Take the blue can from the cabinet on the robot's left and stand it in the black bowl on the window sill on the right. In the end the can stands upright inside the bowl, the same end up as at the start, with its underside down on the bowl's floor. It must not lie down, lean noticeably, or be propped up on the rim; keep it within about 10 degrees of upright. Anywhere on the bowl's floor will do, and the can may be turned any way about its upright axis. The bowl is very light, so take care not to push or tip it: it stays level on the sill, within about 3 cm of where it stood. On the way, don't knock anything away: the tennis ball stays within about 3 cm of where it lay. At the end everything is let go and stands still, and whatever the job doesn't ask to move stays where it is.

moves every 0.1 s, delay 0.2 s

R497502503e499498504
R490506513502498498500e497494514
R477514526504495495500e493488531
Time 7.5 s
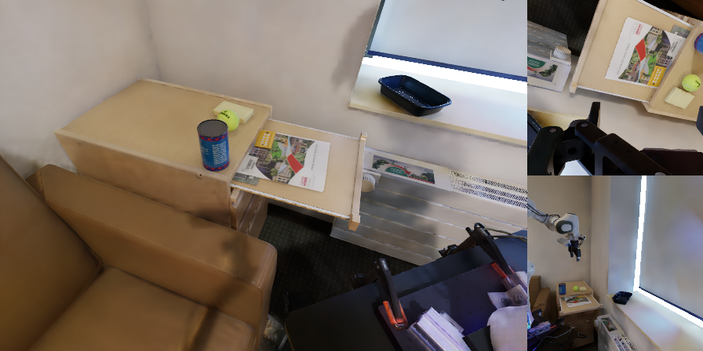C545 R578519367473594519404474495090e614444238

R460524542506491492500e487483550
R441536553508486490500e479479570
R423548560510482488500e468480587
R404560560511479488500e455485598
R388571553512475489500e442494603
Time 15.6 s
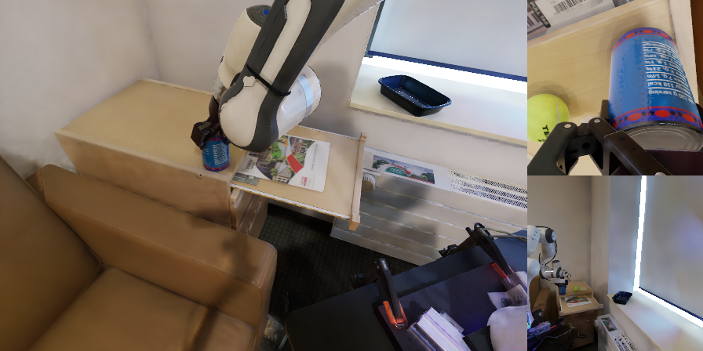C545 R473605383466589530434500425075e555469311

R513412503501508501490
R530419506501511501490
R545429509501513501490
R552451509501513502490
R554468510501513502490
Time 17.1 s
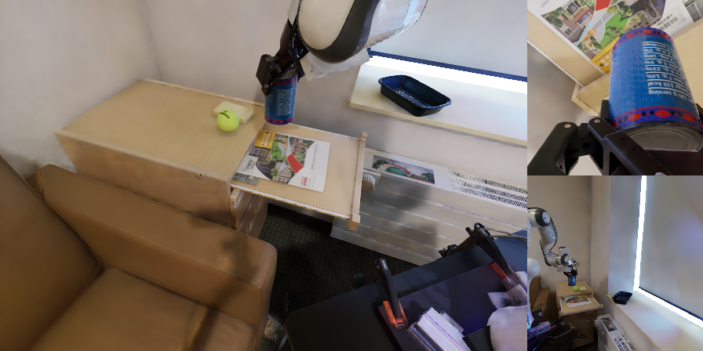C545 R516575394480591537414502449075e577447296

R542484519505510505490
R542484520505510505490
R542483521505510505490
R543483521505509505490
R543483522506509504490
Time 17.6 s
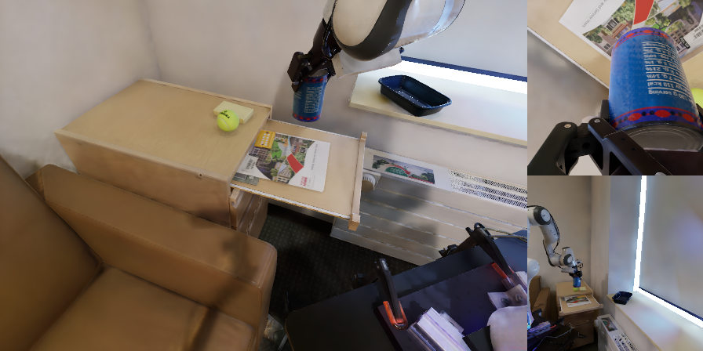C545 R534575399485591539408502460075e582445296

R543483522506509504490
R542484522506509503490
R543484522506508503490
R544484523506508503490
R545484524506508503490
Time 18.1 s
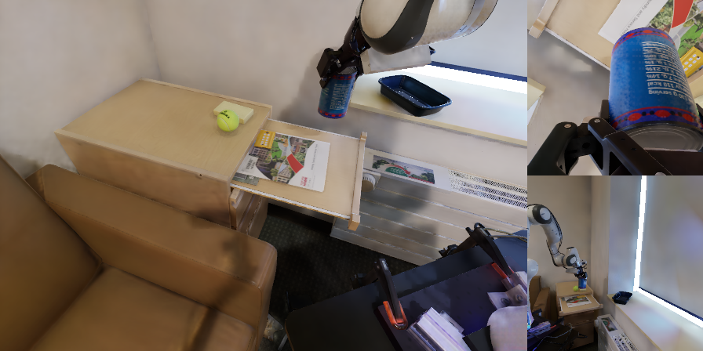C545 R551575404489591540404501471075e587445297

R544484524506509503490
R543484524506509503490
R542484524507509503490
R542484525507508502490
R542485527507508502490
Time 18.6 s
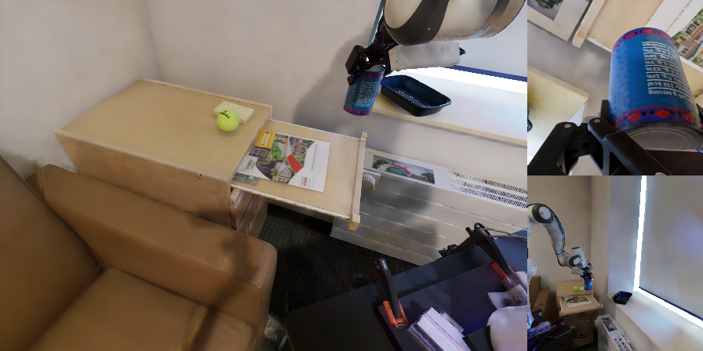C545 R570575409493591541402501481075e591444298

R542485529507509502490
R542486532507509502490
R543486535507509501490
R543488537506509501490
R543491539506509501490
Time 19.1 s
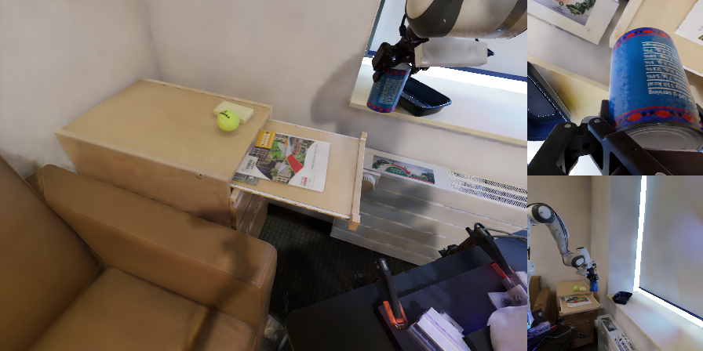C545 R587573413497591542400500492075e595445300

R543493540505509500490
R543495541505509500490
R543496542504509500490
R545496542504509500490
R545497544504509500490
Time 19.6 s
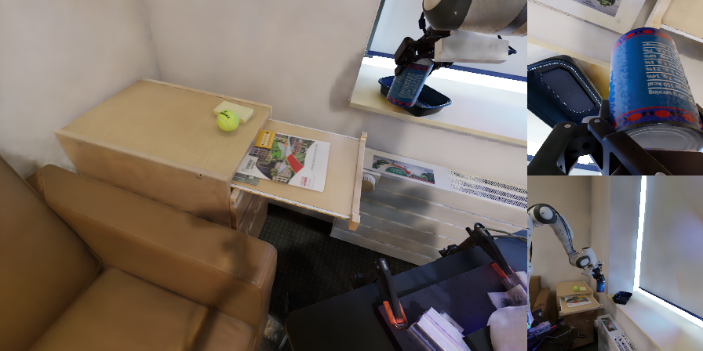C545 R603573420502590544400500503075e598447304

R545497546504509500490
R544498547503509500490
R542499550503507500490
R540500553504505499490
R536500553504503499490
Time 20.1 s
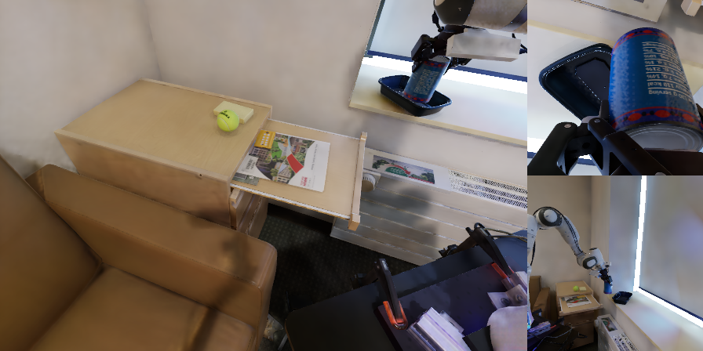C545 R619574429506590543401500514075e601451311

R527500545504502499490
R519501544504501500490
R512501541504500500490
R509500540504500501490
R508499538504500500490
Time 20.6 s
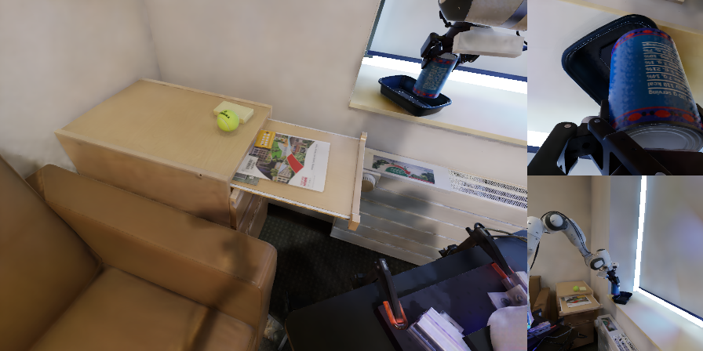C545 R629576440508590543401501516075e603456318

R508498534504500500490
R507498531504500500490
R506498529504500500490
R505497527503500500490
R504497527503500500490
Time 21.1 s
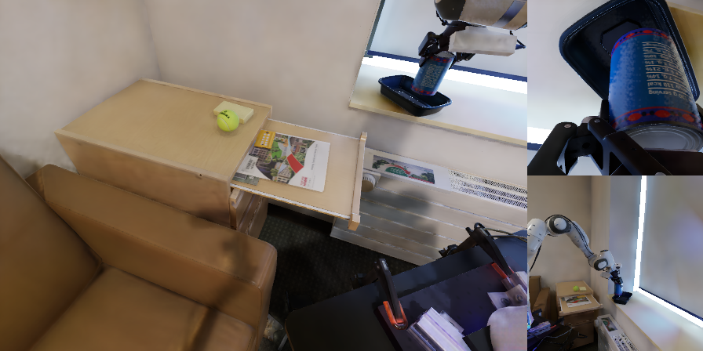C545 R630577446508590543401501516075e604460323

R504497527504500500490
R504497524504500500490
R504497520504501500490
R503496517504501500490
R503495516504501501490
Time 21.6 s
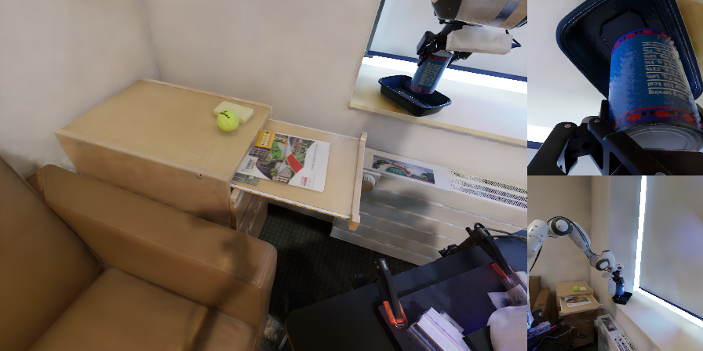C545 R631578449508590543401501516075e605462325

R503494516504501501490
R503494516504501500490
R502495514503500500490
R502498510
R501500506
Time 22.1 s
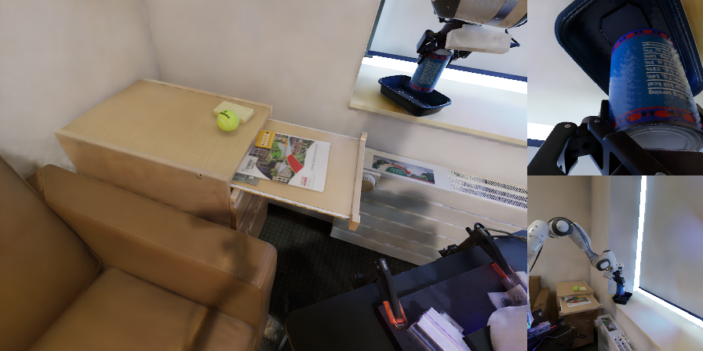C545 R631577452507589545401500517075e605463326

R501501502
hold
hold
hold
hold
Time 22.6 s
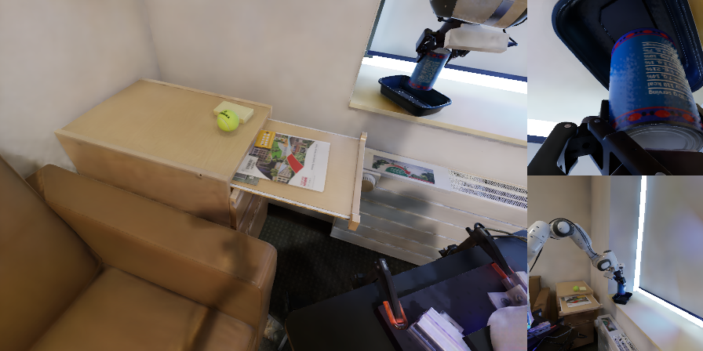C545 R632577453507589545401500516075e605464327

hold
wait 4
R500510508
R501519517
R501519518
R502525518
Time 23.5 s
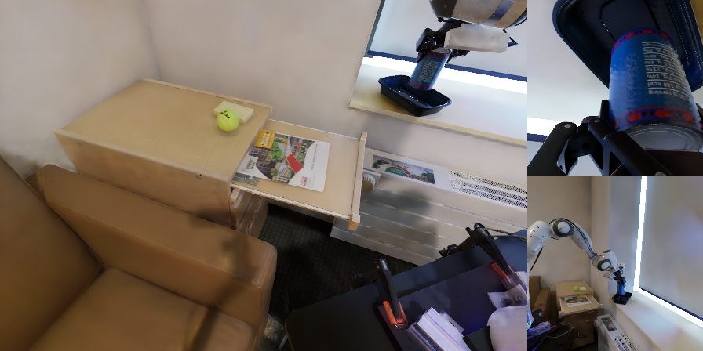C545 R632578454508589546401500516075e605465328

R502527515
R502526512
R501524510
R501516508
R500512508
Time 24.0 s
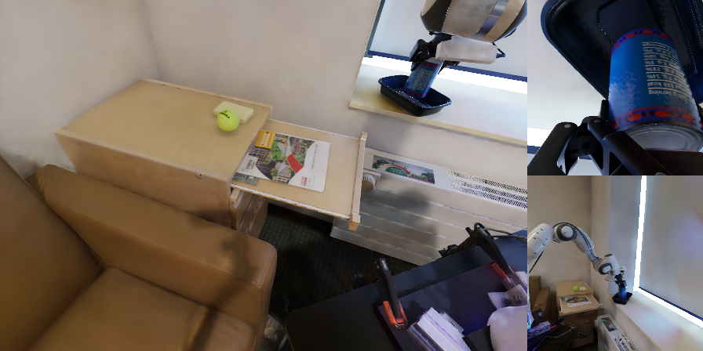C545 R632587457508589545401500516075e606471332

R500510507
R499510507
R500511506
R500510506
R500510506
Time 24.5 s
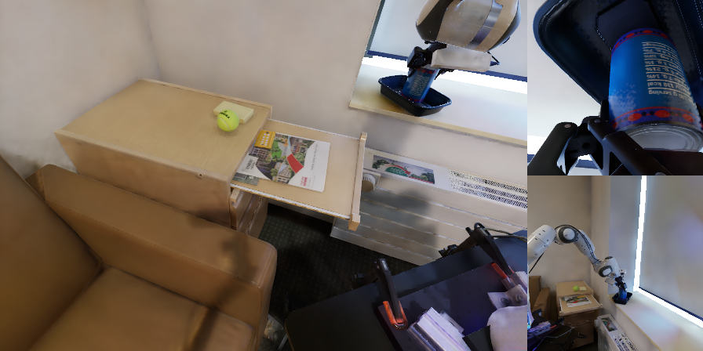C545 R632591457508589546401500516075e606473334

R500510506
R500508506
R500505505
R500503505
R499502505
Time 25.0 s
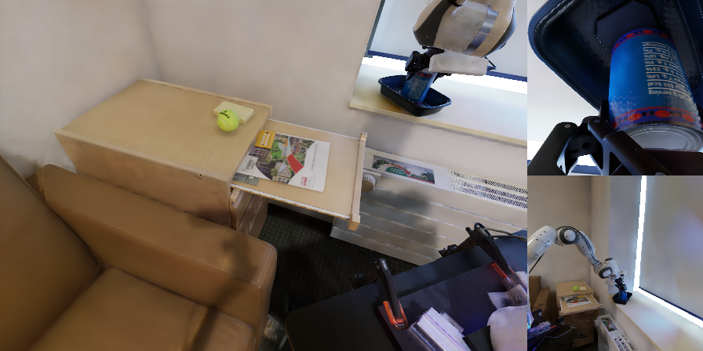C545 R632594457508589546401500516075e607475335

R499502505
R499502505
R500502504
R500502503
R500501502
hold
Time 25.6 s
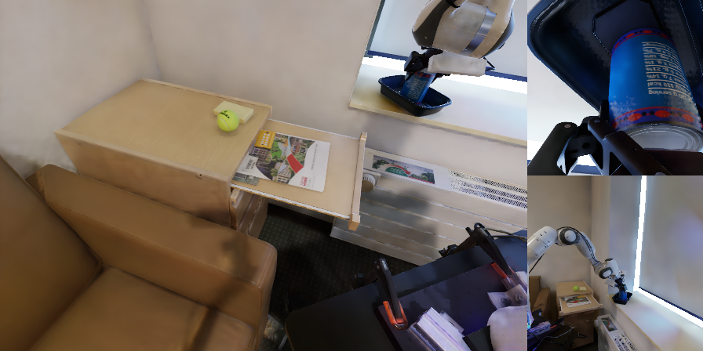C545 R632594458508588546401500516075e607476336

hold
hold
hold
hold
R500500499500500500515
R500500499500500500515
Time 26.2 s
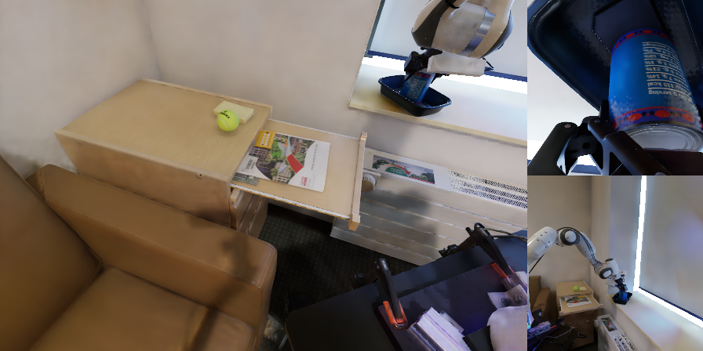C545 R632594459508588546401500516075e607476336

R500500499500500500515
R500502497499500500509
R500505494
R500505494
R500505494
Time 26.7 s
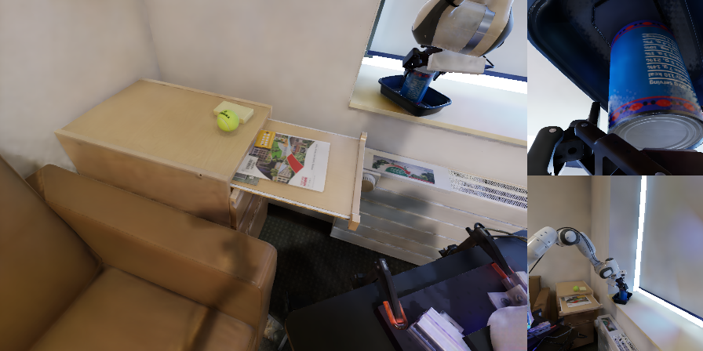C545 R632593460508588547401500516090e607476336

R499505494
R500505494
R500503496
R500501498
R499490494
R498481490
R497461480
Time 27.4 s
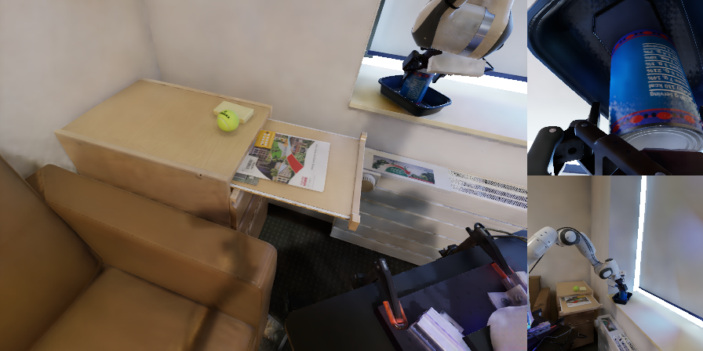C545 R632594459508588546401500516090e607475335

R495444470
R493431461
R491426454
R492445461
R494467469
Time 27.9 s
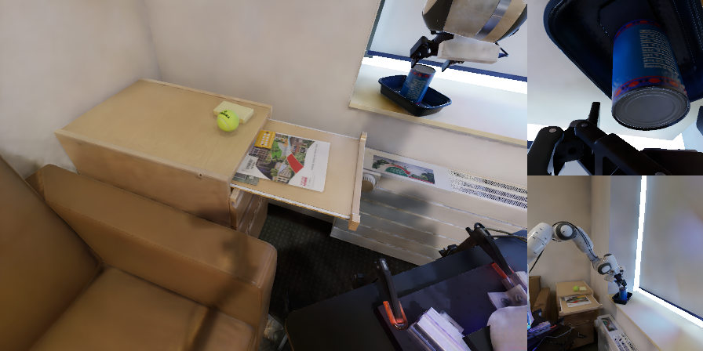C545 R632578454508588547401500516090e606466328

R497487479
R499498487
R500501492
R500498496
R500496498
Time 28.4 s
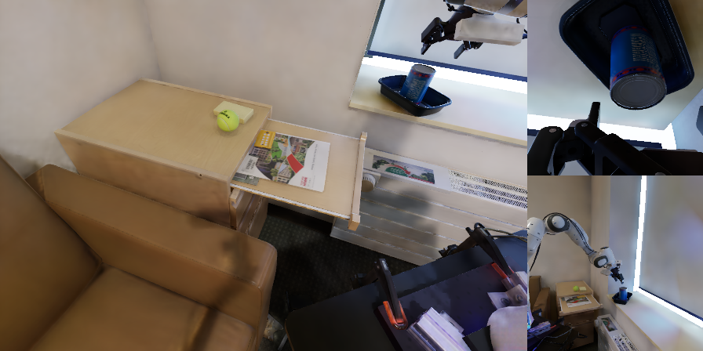C545 R630571446507589546401499516090e604457320

R499495499
R499496499
R500497499
hold
hold
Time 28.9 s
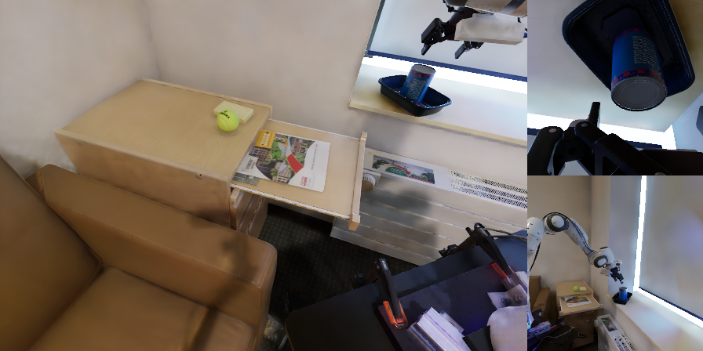C545 R630570446508588546401500516090e604457319

hold
hold
hold
hold
hold
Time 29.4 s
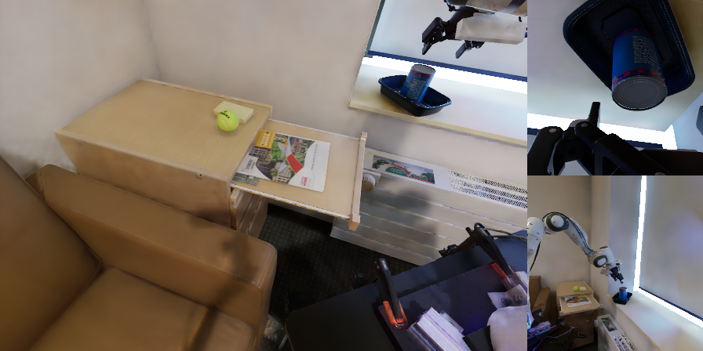C545 R630570446508588546401500516090e604456319

hold
hold
hold
hold
hold
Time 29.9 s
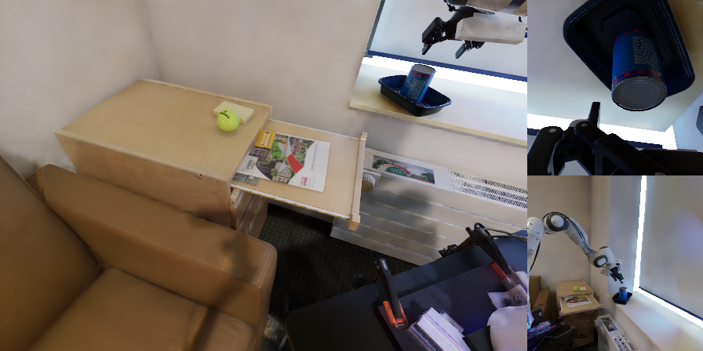C545 R630570446508589546401500516090e604456319

hold
hold
hold
hold
hold
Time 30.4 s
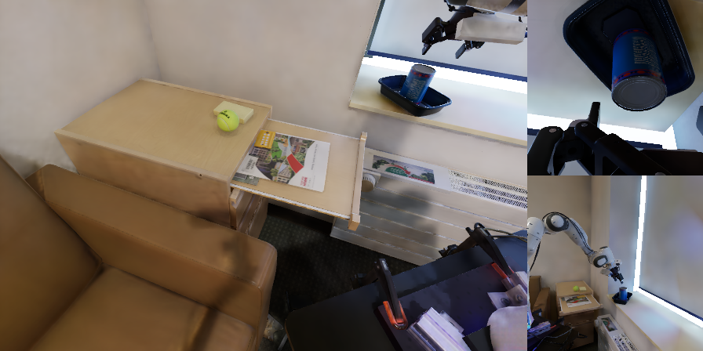C545 R630570446508589546401500516090e604456319

done
